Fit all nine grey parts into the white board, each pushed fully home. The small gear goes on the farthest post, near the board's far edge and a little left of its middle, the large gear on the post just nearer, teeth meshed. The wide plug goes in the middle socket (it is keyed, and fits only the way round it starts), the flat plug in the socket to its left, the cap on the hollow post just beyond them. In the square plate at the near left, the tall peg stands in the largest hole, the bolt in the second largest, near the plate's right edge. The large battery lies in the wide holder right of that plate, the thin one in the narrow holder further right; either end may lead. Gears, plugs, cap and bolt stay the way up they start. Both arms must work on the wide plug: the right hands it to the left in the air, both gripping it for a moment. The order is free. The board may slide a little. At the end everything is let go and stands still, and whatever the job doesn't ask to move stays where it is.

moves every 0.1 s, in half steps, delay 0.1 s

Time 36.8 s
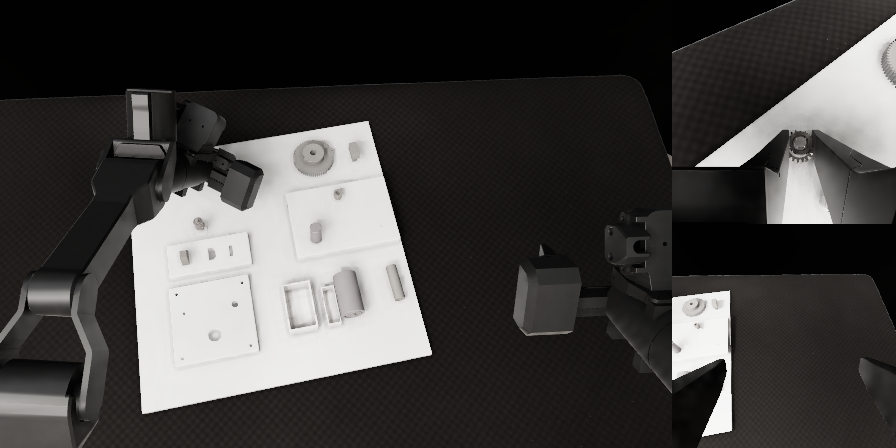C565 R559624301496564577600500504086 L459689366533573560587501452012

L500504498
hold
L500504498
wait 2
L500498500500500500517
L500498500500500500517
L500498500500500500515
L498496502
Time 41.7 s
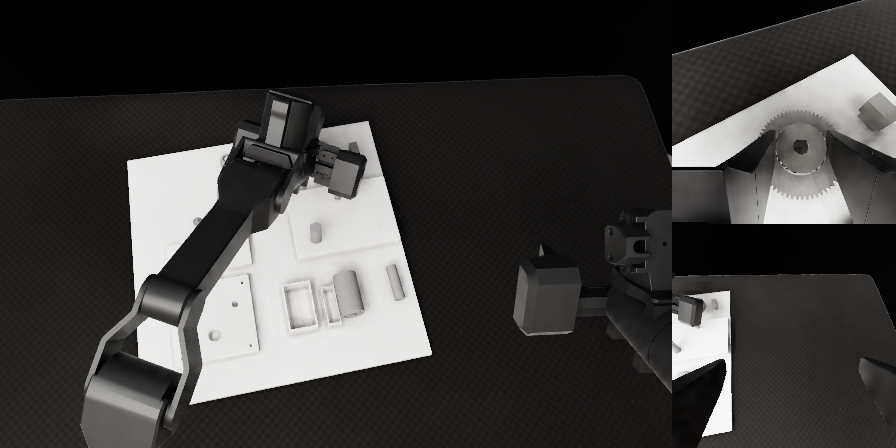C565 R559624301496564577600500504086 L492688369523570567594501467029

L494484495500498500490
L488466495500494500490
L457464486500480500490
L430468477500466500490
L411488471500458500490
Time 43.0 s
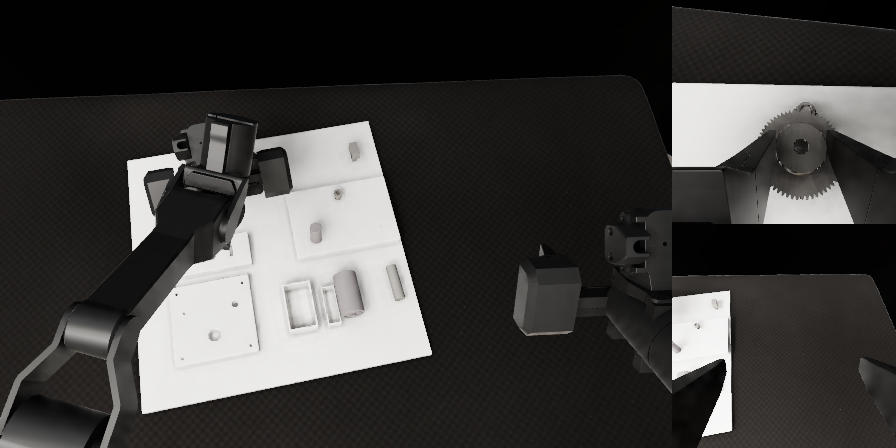C565 R559624301496564577600500504086 L458683356482571568597502524029

L496500500
hold
hold
hold
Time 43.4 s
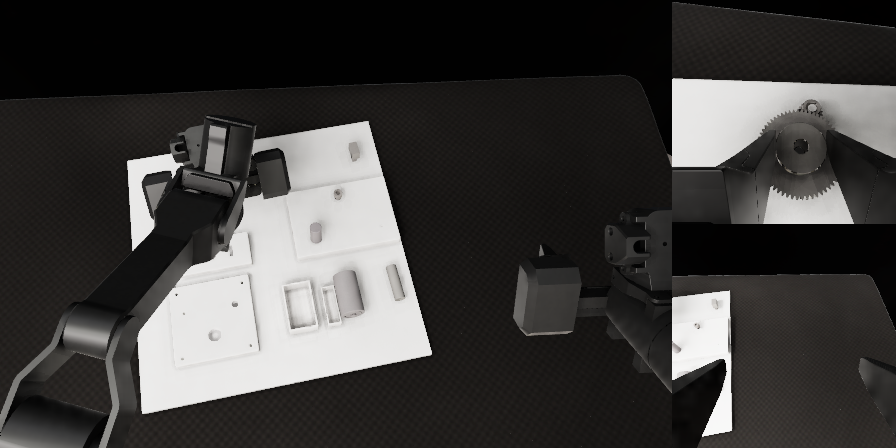C565 R559624301496564577600500504086 L457683356481571568597502525029

L500496502
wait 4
L500504500
L502508500
L500510500
L500514498
L500514498
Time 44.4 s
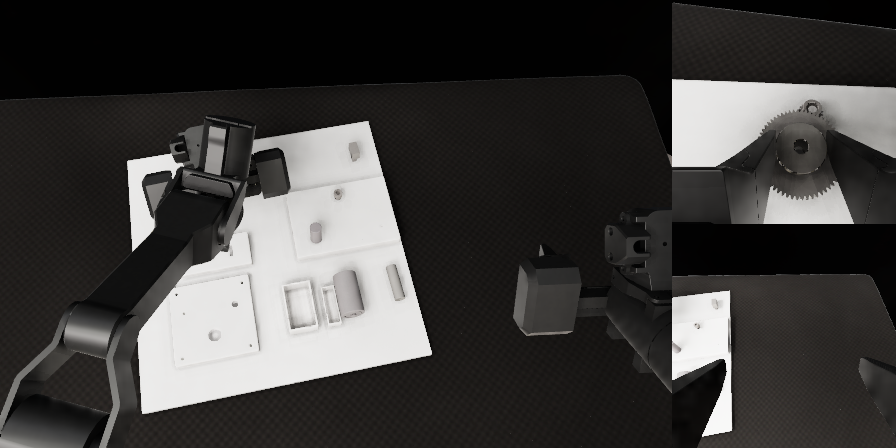C565 R559624301496564577600500504086 L457684356481570569597501525029

L500512500
L500508500
L500504500
hold
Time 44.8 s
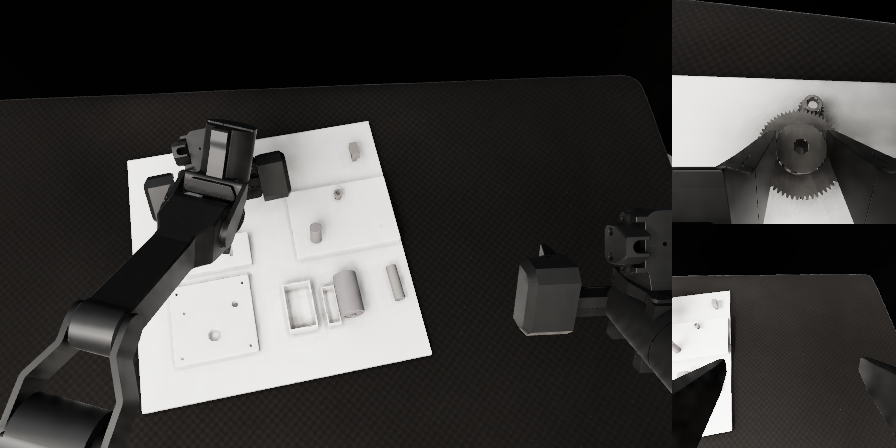C565 R559624301496564577600500504086 L457685356482570569597502525029

hold
L500510500
L500518498
L500520498
L500516498
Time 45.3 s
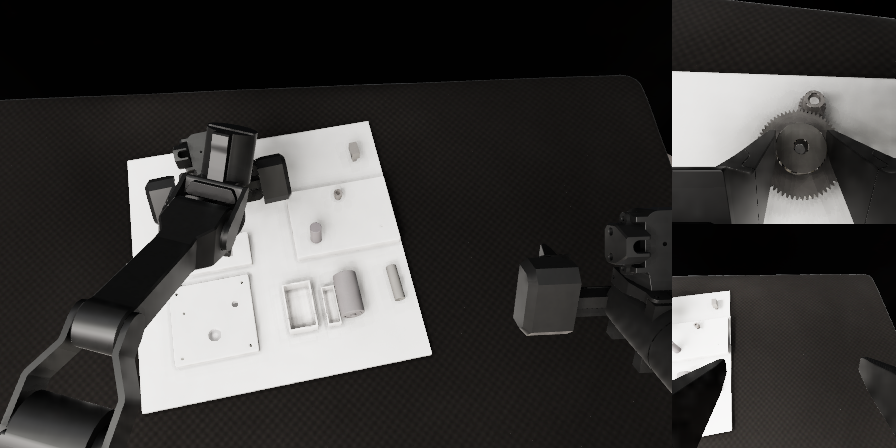C565 R559624301496564577600500504086 L457687356482570569597501525029

L498510498
L498504498
L500504498
L500504498
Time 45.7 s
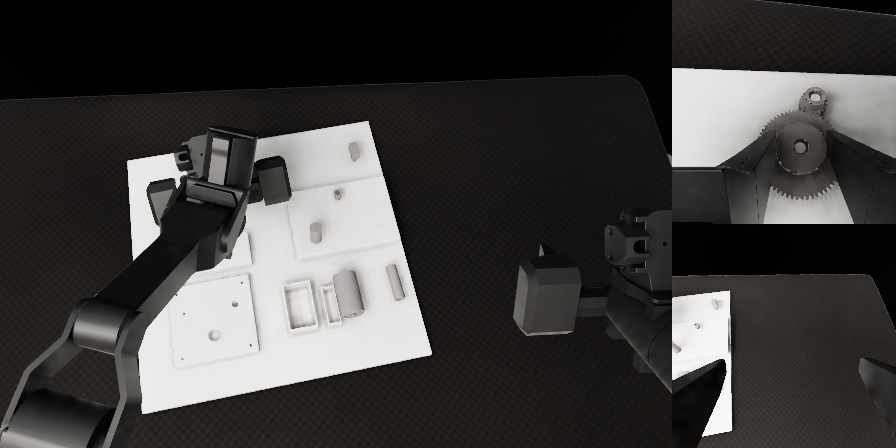C565 R559624301496564577600500504086 L457688356482570569597501525029

L500504498
L500504498
L498504498
L500504498
hold
L500500500500500500517
L498496500500500500517
L498498500500500500513
L502494502
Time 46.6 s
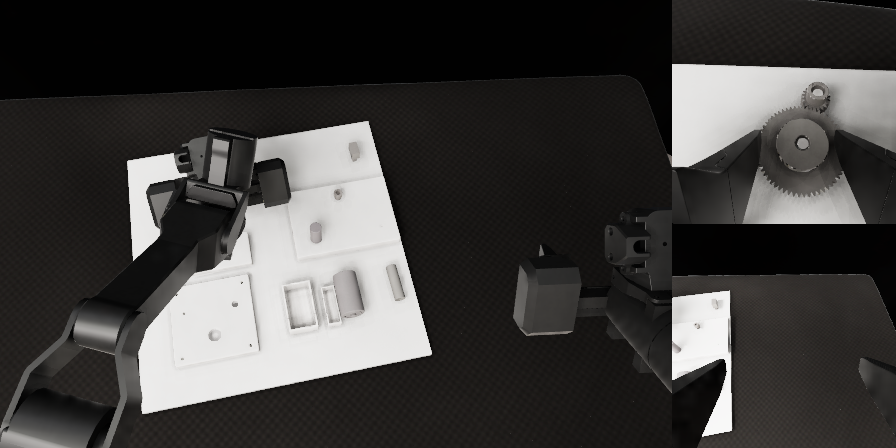C565 R559624301496564577600500504086 L457689356481571568597502525047

L510472501500504498500
L516450498500506500500
L555450496494524501500
L589466491490540501500
